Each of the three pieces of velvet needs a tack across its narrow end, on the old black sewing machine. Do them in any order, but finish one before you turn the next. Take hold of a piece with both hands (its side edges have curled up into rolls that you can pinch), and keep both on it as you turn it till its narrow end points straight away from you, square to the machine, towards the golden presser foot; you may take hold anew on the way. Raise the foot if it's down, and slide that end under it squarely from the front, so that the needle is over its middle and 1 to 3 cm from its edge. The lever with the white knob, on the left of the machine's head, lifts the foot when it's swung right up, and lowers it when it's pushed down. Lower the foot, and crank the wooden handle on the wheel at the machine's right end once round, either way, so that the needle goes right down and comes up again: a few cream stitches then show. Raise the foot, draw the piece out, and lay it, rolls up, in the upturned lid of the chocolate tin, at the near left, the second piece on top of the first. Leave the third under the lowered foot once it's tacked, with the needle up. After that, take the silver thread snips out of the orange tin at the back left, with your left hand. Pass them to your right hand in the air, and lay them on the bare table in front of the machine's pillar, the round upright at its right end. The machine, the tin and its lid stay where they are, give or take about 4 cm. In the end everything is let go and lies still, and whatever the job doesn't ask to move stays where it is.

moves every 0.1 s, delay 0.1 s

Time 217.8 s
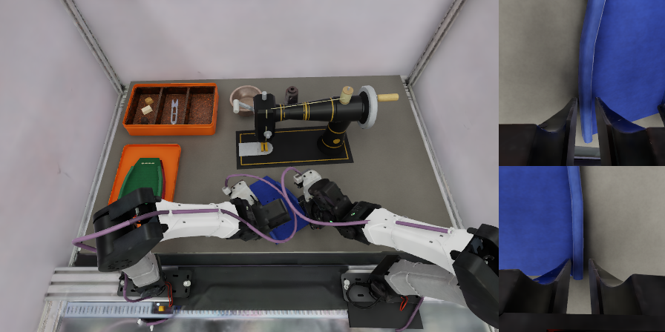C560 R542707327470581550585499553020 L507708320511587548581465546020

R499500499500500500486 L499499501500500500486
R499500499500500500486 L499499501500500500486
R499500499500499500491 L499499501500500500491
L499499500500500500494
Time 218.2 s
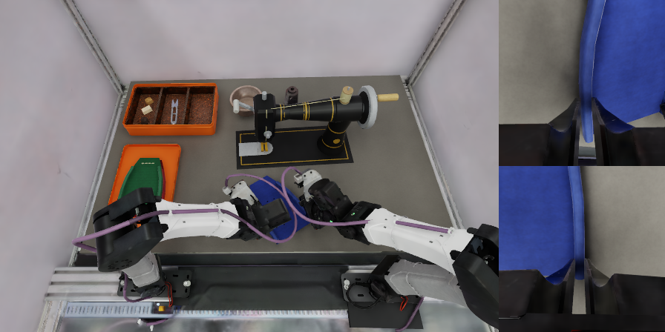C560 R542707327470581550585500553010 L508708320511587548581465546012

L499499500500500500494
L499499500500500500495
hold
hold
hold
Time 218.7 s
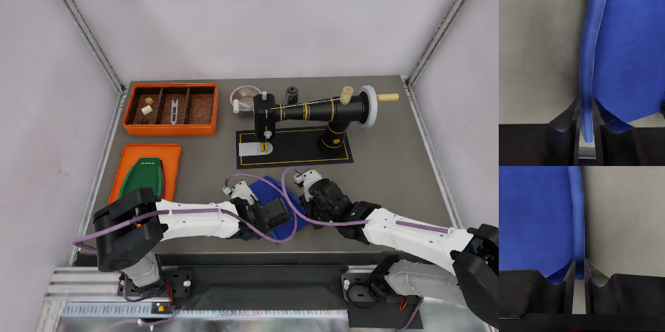C560 R542707327470581550585500553010 L508708320511587548582465546012

hold
R499497501500507500491 L498496504500508500490
R498495503499515500491 L496493508500516501490
R490494506500526501491 L488492521501528500490
R483493510500535501491 L483492531503537500490
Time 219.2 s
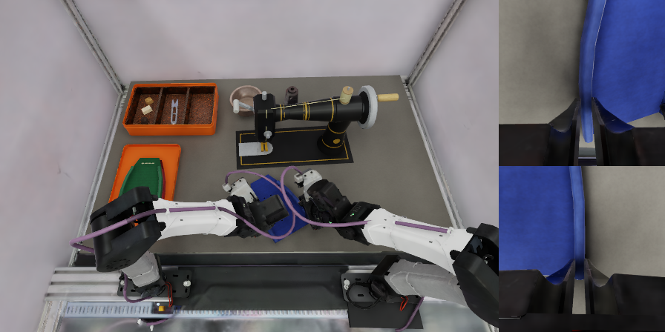C560 R541707326471581551588501548010 L506708322513588546584465541012

R478494513501538500491 L479493538504541499490
R478495514501538500491 L479494541504542499490
R480495518501532499491 L484495543504536499490
R483495522500526498491 L488496545503530499490
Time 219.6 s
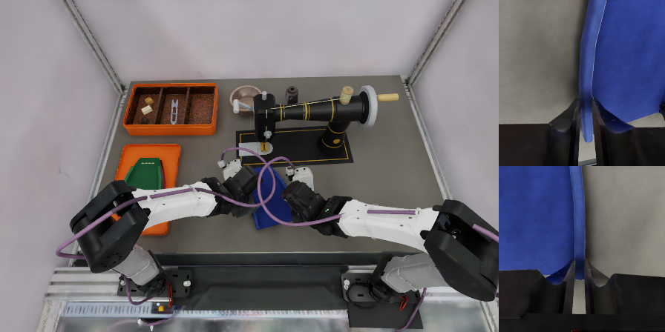C560 R531707329485582556597502522010 L497707335525588540592466517012

R490495530500516498491 L496497544503520499490
R496495535501508497491 L503497544502511499490
R501495538501503497491 L506497542502506499490
R501495540501501497491 L506497542502504499490
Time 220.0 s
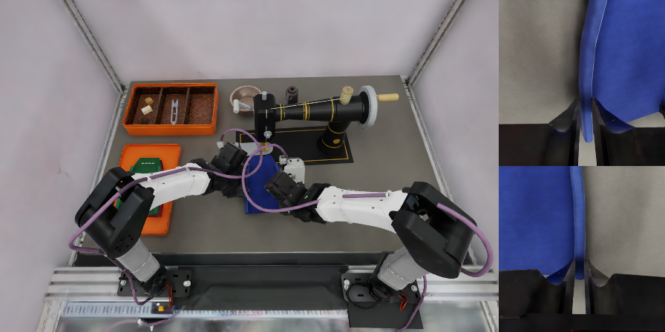C560 R526707337494582557600502508010 L493708348532588536594465502012

R501495535502501498491 L505496536502502499490
R501495529502502498491 L504496530502500499490
R501495518 L504496519
R501495511 L504496513
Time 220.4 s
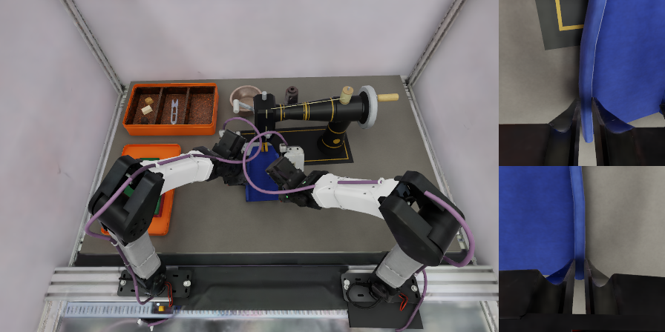C560 R526707346495582557600501506010 L494708357532587537594465500012

R502495508 L504496509
R502495507 L504496508
R502496507 L504496508
R502495507 L504496508
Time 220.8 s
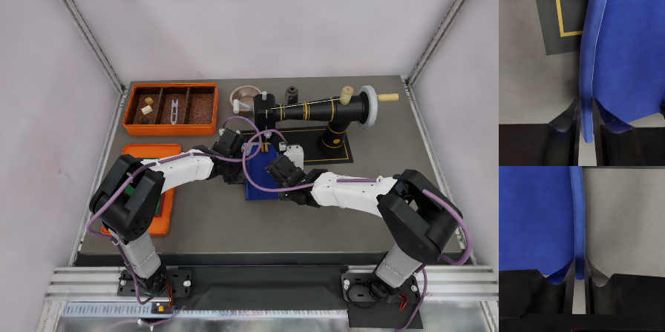C560 R526707347495582557600501506010 L493708358532587537594465500012

R502496506 L504497507
R502497503 L504498504
R501498501 L503498502
L503499501
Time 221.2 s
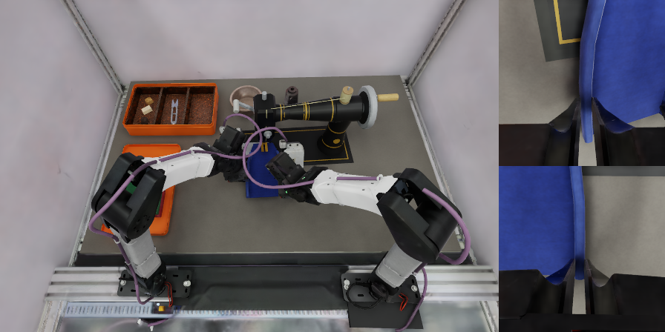C560 R527706348496582558600501505010 L494707360532587537594465501012

L502499501
L502499500
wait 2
R502500500500500499514 L501500500500500500514
R502499500500500499505 L501500499
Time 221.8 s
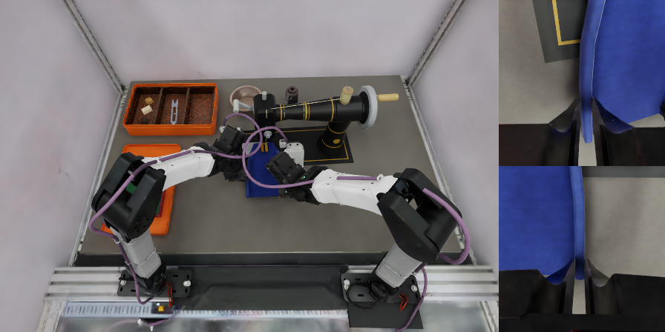C560 R527706349497582558600500505010 L494707360532587537594465501012

R504496497499501499519 L500496497499500500517
R504493493498500499510 L499493494498500501506
R505483489497503501512 L495480489499499502506
R506472487497505503500 L492468484501498504500
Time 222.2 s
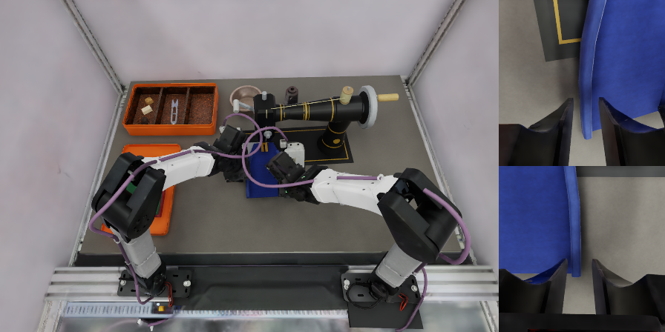C560 R528706348500582557600497504028 L494707359531588536594466501028

R514461493498514509505 L488451490510496507507
R522455499498522515500 L487437499519495510505
R533454502497528517506 L483430509525494513509
R541455503496531518500 L479430514528493515506
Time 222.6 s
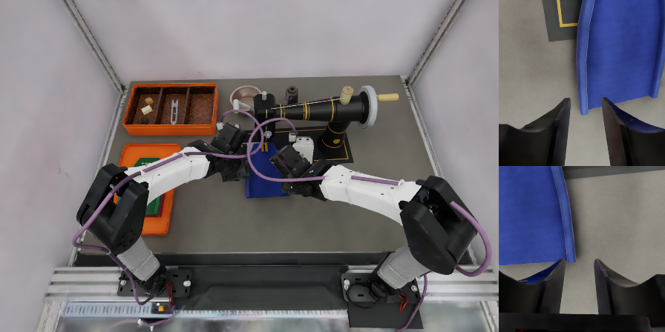C560 R532696348502582557600503492034 L492695357527586544595470500036

R540454500494530518506 L479433527531492517510
R537453497494528519500 L481435537533491519507
R536452499494527520505 L485440546532492518510
R536453500494527521500 L488444549531493517506
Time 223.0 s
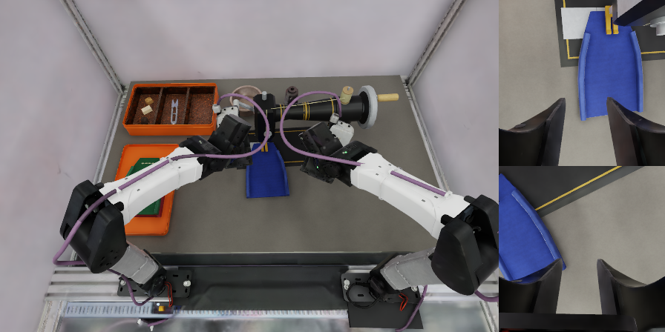C560 R546681352509582557590518460040 L490676364515573567598480499047

R537454504494527521505 L489449550529494516508
R535455508494526522500 L490454550527494515505
R535458513494527523506 L492463549524495513505
R535462517494528523500 L493469549521496510500
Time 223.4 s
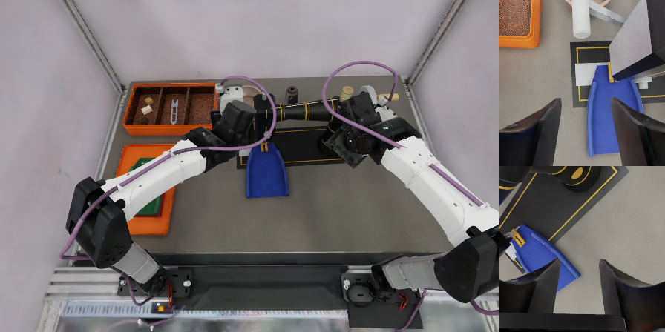C560 R561664358513583555569532435045 L489663377505555583600492500055

R535470523493529524506 L495484546515497506500
R534476527492529524500 L494496544509498504500
R535479533492528524506 L493501538506498502487
R536478538493527524500 L495502533505499501487
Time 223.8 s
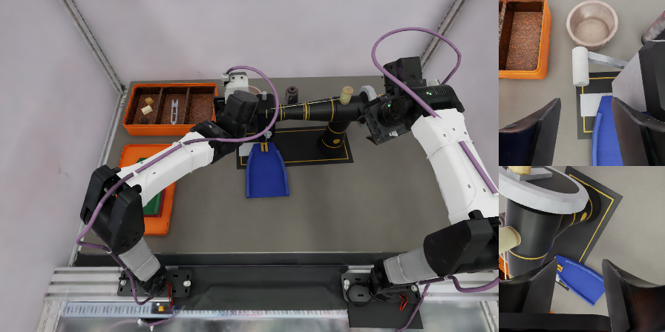C560 R578652369516585550537542417051 L489662389500546589600498501055

R537479544496522520505 L497498523504500500485
R536481547499517517500 L499495517504500500493
R518491528499509512500 L500492511504501500495
R501498510498503510500 L501491508504501500500
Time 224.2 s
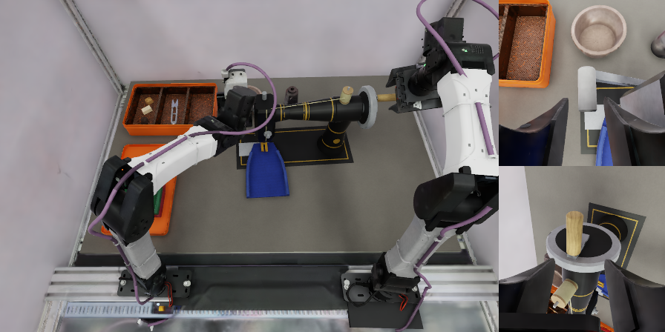C560 R595643386518586548509547412056 L488665395498546589600499503039

R488504493496499508500 L500491507504501500500
R485500492498497508500 L499492506504501500500
R486498496500497507500 L499492506503501500500
R486497498500497507500 L499492506503500500500
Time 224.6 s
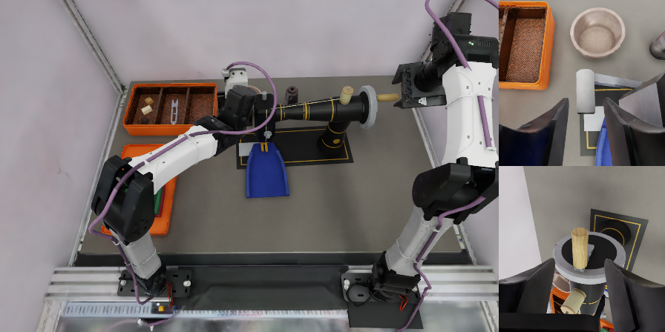C560 R597644387517588545505545411056 L488665396498546589600499502039

R488497498500498505500 L499494505
R491497498501498504500 L500495504
R494498499 L501497502
R497499500
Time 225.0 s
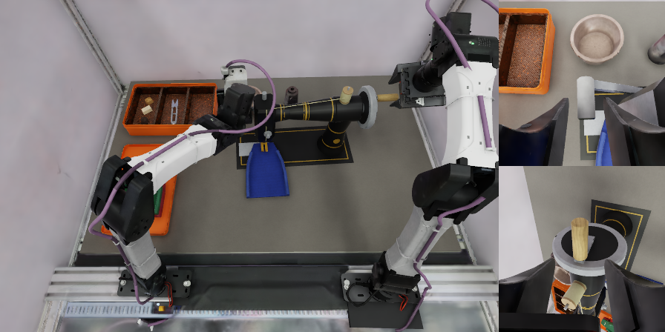C560 R594644387511589545504545411056 L488663397499544590600499502039

hold
hold
hold
hold
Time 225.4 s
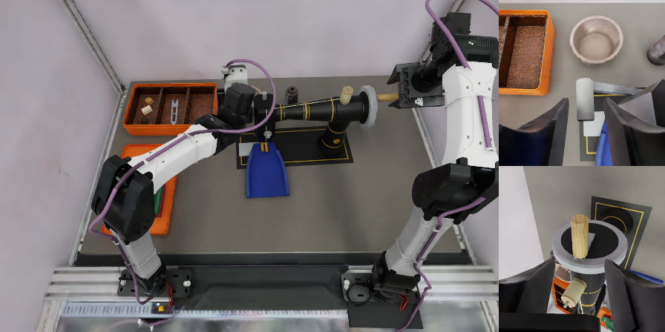C560 R594644387510589545504545411056 L488663397499543590600499502038

R501497501
R501496501
R501498501
hold
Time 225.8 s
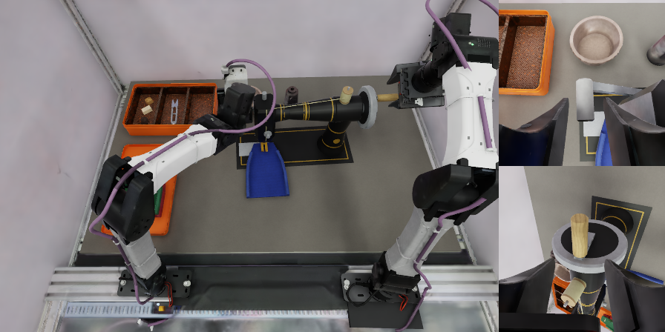C560 R594643387510588546504545411056 L488663397499543590600499502038

hold
hold
hold
R502508503499501499496 L499501500500500500468
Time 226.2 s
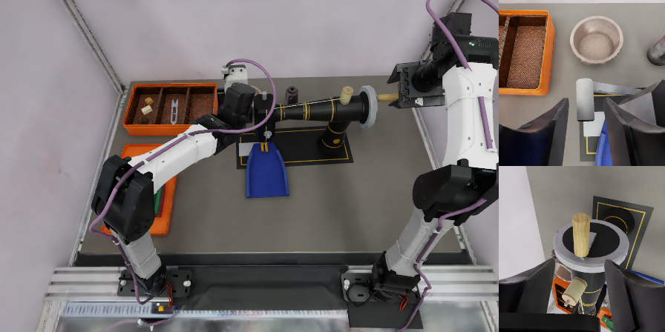C560 R594643387510588546504546411056 L488663397499543590600499502038

R503514506 L499501500500500500468
R504519509499500499492 L500501500500500500478
R504519511500500499494 L500501500500500500491
R505517513501501499492 L493525494495499482491
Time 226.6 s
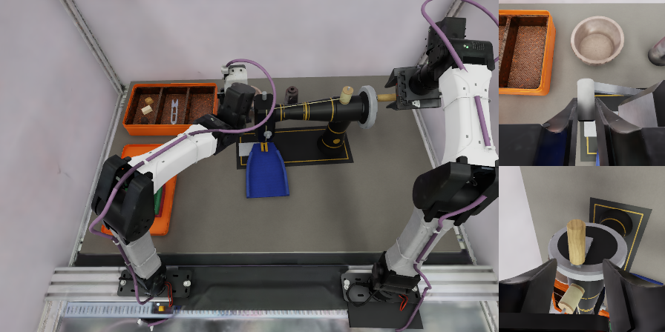C560 R594648388510589544504544410050 L488663397498543590600499502017

R505518514501501499495 L487549487491499465491
R506516513501501499494 L483566483489497456490
R506516512 L481581480485498455490
R505512509 L485586478483498459490
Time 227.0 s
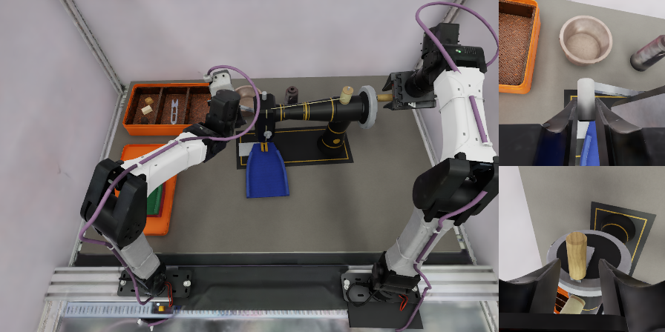C560 R594652390510589545504545411042 L486667397510540591596471502017

R505509507 L488592475481498461490
R505507505 L493592475482498462490
R505508504 L497592476481498462490
R504508503 L502592477481498462490
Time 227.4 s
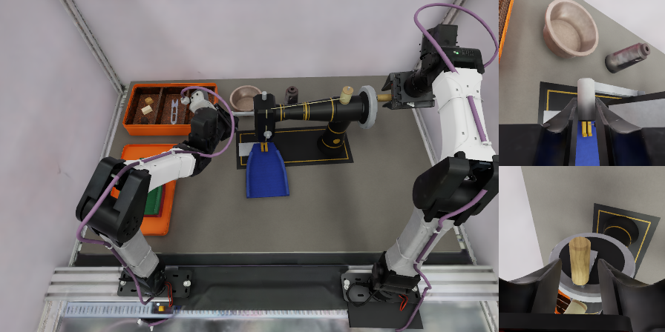C560 R594652392510588547504546411041 L484677397526531591575433501017

R505508503 L506591478481499462490
R504508502 L510587479481499465490
R504508502 L511583480482500469490
R503507502 L510577480481500477490
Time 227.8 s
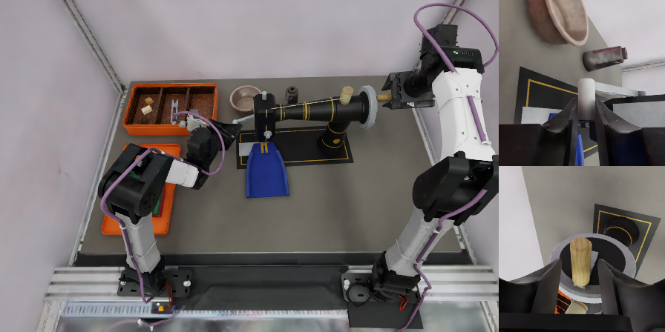C560 R594653392511588546504546411041 L487688397537517591540408501017

R502505501 L509573480481501482490
L504566480480501492490
L501564480479502499490
L499564480477502504490
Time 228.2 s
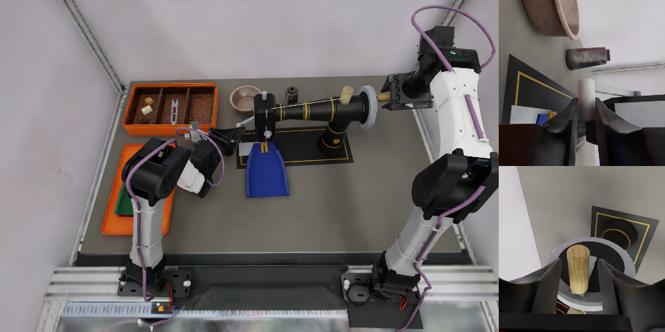C560 R595655392511589545504545411041 L490691398540505592516401498017

L499565480476502506490
L499565480476502507490
L499565480477503507490
L499565480477503507490
L499565480477503507490
L499565480477502508490
L499565480477502508490
L498565480477502508490
R500499500501500500468 L498530490487501516490
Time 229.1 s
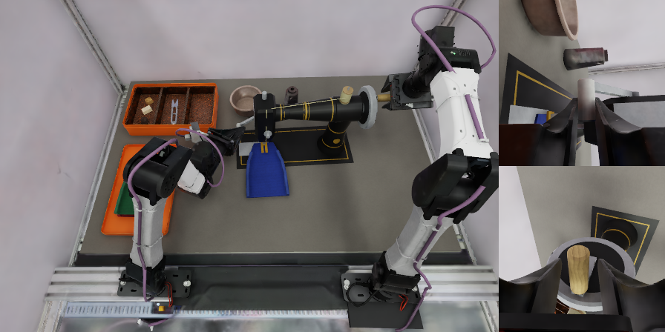C560 R595655392511589545504545411041 L490691398540504592514401498017

R500499500501500500468 L497495501498498524490
R500503491498499500478 L497497501497498524522
R501508482496499500491 L497500500498499521522
R502516473496499500490 L497500500500500512520
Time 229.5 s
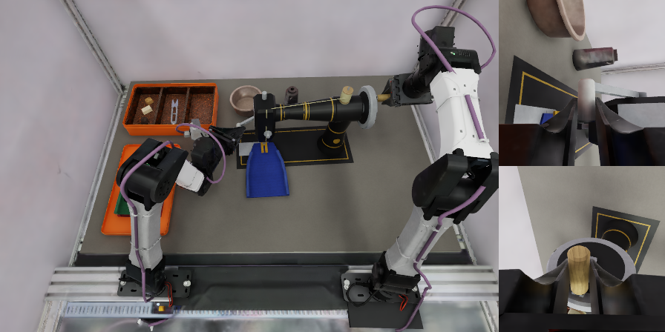C560 R595655393511588546504546411020 L489691398538511592527404501027

R502523464494499500490 L500501497499501507500
R503535463494499500490 L501497497500501504500
R502543469494499500490 L502494497501501503500
R501553476491499500490 L502491498
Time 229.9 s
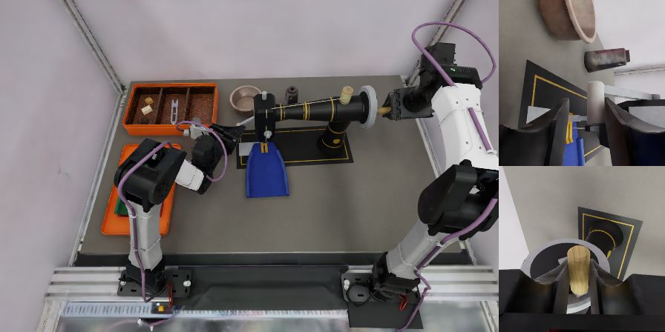C560 R595661384511589544504544410020 L488694398536516592534406503038

R500559478488499500490 L502490498
R499554495489499500490 L502493498
R498553507490499500490 L502498498
R497540527493500500490 L502502497
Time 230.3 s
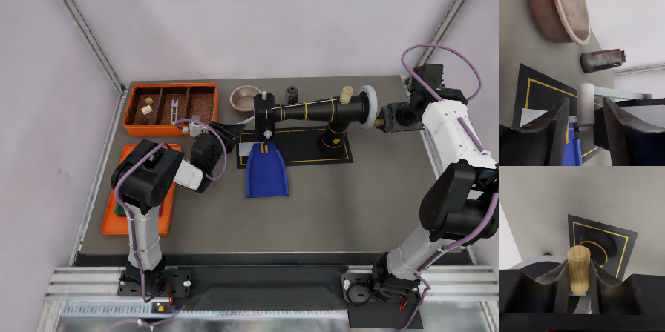C560 R595673385511589545504545411020 L488691398536514592535407501038

R496528545498500500490 L502503497
R496503557503501500490 L501503498
R496481563508502500490 L500503498
R498461548508502500490 L499503499
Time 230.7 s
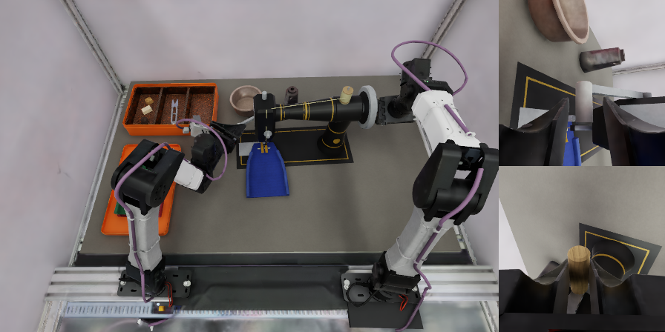C560 R595677398510588546505546411020 L489691398536514592535407501038

R499449532506502500490 L499503499
R501458504498501499490 L499502499
R501463488494501499490 L499502499
R502467475494500499490 L499502499
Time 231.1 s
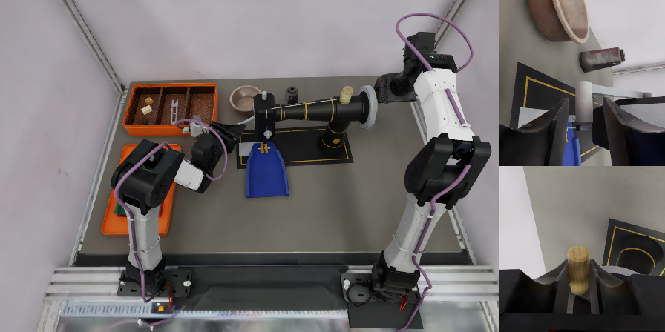C560 R594665406510587548505548412020 L489691398536514592535407501038

R502472464494500499490 L499502499
R503480459495500499490
R503481453496500499490
R503486452496500499490
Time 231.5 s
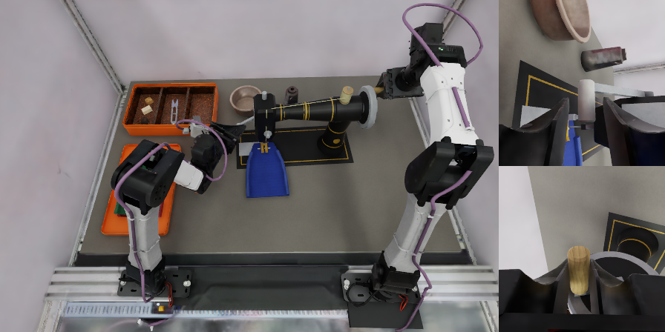C560 R594658402510587548505548413020 L489691398536515592536407501038

R503496457495500500490
R502502472495500500490
R501504483496500500490
R500502491497500500525
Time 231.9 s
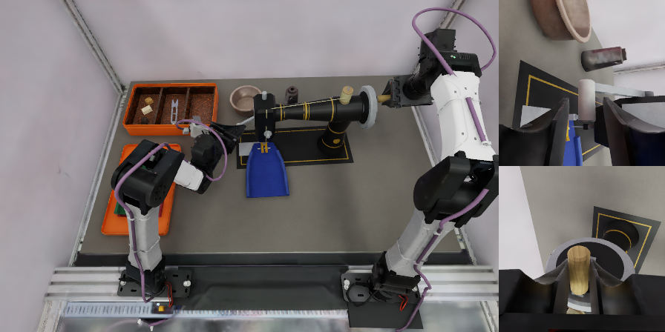C560 R595655392511588547505547412020 L489691398536515592536407501038

R500500493498500500525
R499492489498500500522
R498483485
R496472479
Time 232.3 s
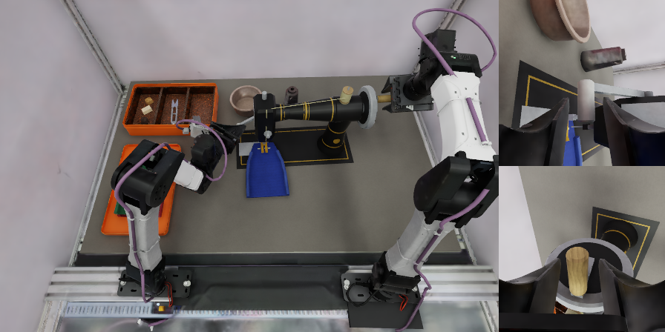C560 R595655391511588546504546411044 L489691398536515592536407501038

R495460475
R495457477
R495462477
R496475481
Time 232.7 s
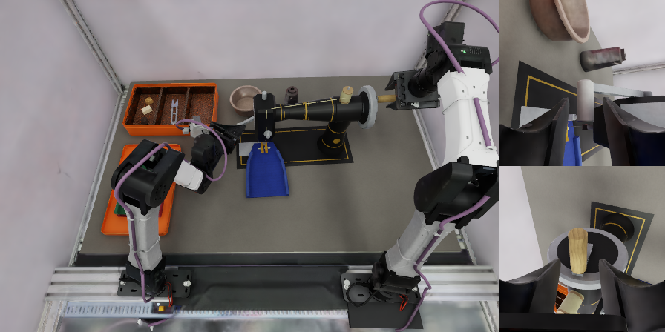C560 R595648388511588546504546411044 L489691398536515592535407501038

R496486484
R497491488
R497491490
R498490492
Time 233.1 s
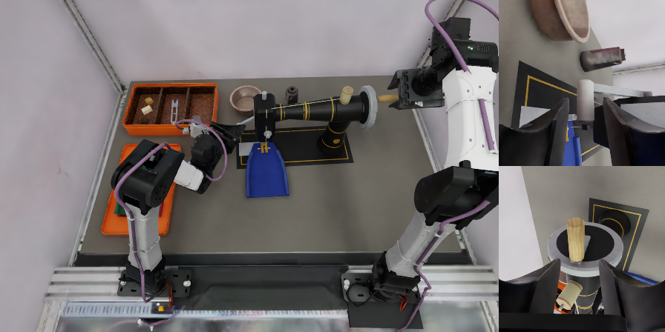C560 R594645385511589545504545411044 L489691398536515592535406501038

R497489493
R498489494
R499490496
R499494497
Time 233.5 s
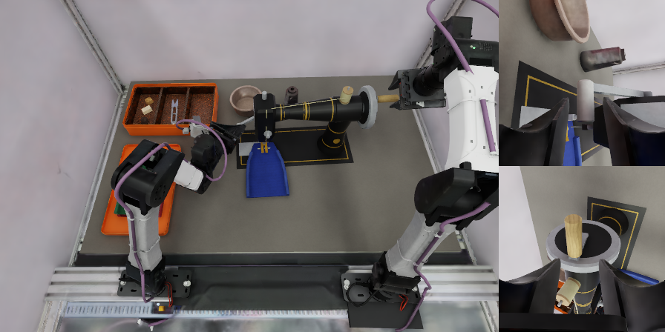C560 R594644384511589545504545411044 L489691398536515592535406501038

hold
R499502501
R499503502
R499503502
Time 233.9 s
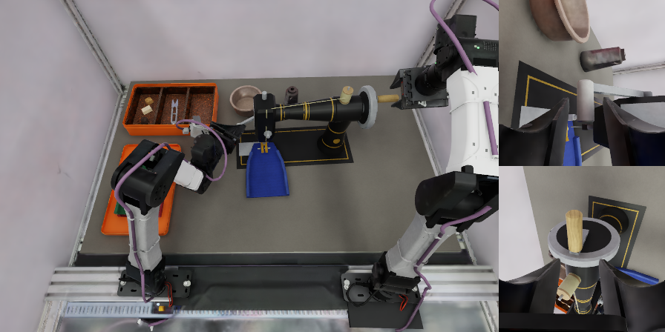C560 R594642383511588546504546411044 L489691398536515592535406501038

R499503502
R499503502
R499503502
R499503502
R499503502
R500503502
R500503502
R500503502
R500503502
R500502502
R500502502
R500503502
R490500504507496503500 L497501490499501501500
R480498507514492506500 L494500480
R466499499519487510500 L480505473494504510500
R455487493526483513500 L468501473492508518500
R450480487530481514500 L452502487487510528500
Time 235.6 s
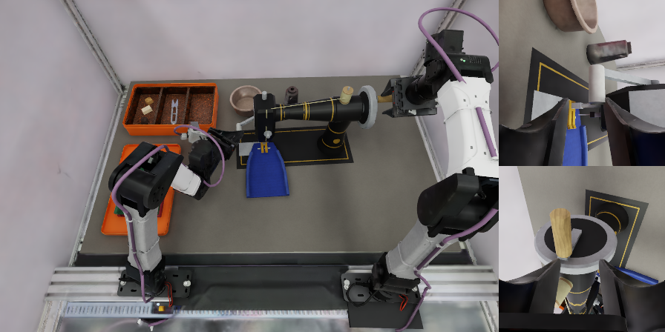C560 R589650382505587549506549413044 L486693392537519591538407503039

R448480485530480515500 L439505503484511534500
R448484486529480515500 L437505516483512537500
R448489487528480515500 L440502523483513537500
R448491486528480515500 L442501524482515540500
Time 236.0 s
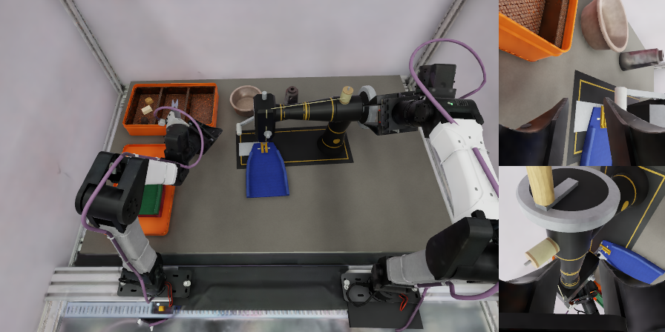C560 R576651375487574566511567427044 L466692397531537587562422511039

R448489485528480515500 L441501522480515543500
R449485484529480516500 L440501524479515544500
R450482484529480516500 L439507524478514543500
R450482482530480517500 L436513522477512542500
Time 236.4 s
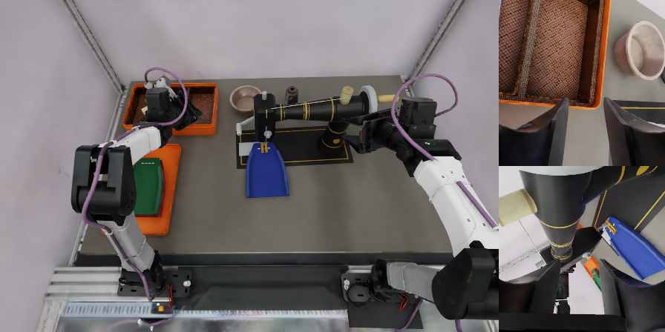C560 R562656368468558574514581443044 L449685411522554581586450510039

R450482481530481517500 L433512521477510541500
R450481479530481517500 L438510526481508537500
R451478478531481517500 L444509529485507533500
R453477477532481518500 L464518527491504521500
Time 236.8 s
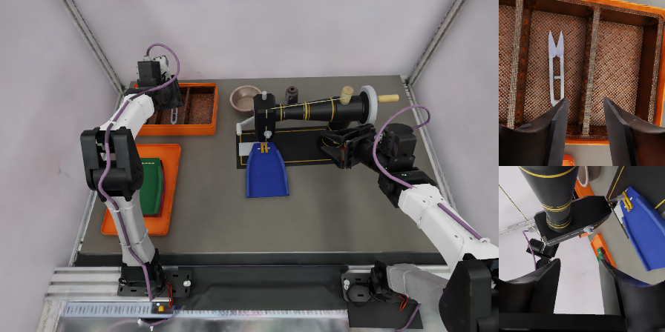C560 R547661362449538577511592461044 L432686426505569573599485508039

R454478475532481518500 L480526524496502511500
R460492477522483514500 L490530514496501505500
R466504479514485510500 L494525511497501503500
R480497485511490507500 L495507510
